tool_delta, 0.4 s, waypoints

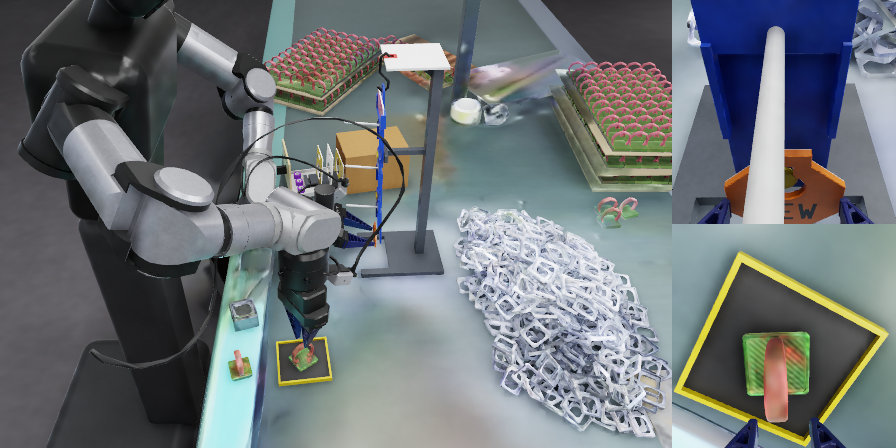R -71 886 742, 0 100 0, 60 0 -80, 27. L 71 892 1055, 94 34 3, 4 -1 -100, 53. Camera 962, -1 63 78, 100 1 0

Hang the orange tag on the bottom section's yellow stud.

R500500500500500500501 L502498505500500500487
